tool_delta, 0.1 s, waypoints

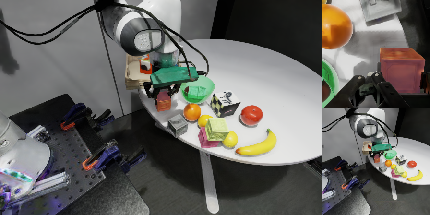R 5 420 454, -1 100 0, -96 -1 -28, 51. Camera 493, 0 71 70, 100 0 0

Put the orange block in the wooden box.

R440473451501501501461
